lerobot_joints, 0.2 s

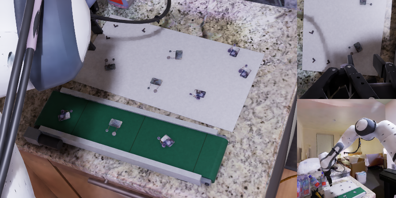R joints 0 32 14 -105 -25 128 -47, 618 97 102, -3 -22 -97, -97 23 -2, 39. Camera 9 -204 863, 51 19 -84, 10 -98 -16
{"j1.pos": 0.1, "j2.pos": 31.8, "j3.pos": 13.9, "j4.pos": -104.7, "j5.pos": -24.8, "j6.pos": 128.3, "j7.pos": -47.2, "grip.pos": 44}

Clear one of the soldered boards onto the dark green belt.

{"j1.pos": -1.6, "j2.pos": 32.9, "j3.pos": 13.4, "j4.pos": -104.9, "j5.pos": -19.1, "j6.pos": 129.2, "j7.pos": -40.0, "grip.pos": 44}
